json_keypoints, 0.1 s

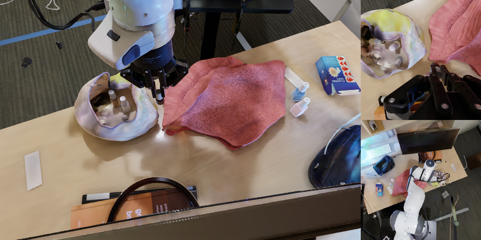R 671 -176 171, -1 3 -100, -5 100 3, 14. Camera 965 -126 607, -45 0 -89, -2 100 1
{"arm": {"points": [671.7, -178.8, 291.0, 671.5, -192.8, 170.6, 669.8, -158.5, 171.5]}}

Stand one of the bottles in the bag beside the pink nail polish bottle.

{"arm": {"points": [668.2, -140.8, 288.5, 667.4, -151.3, 168.5, 667.0, -131.3, 168.4]}}
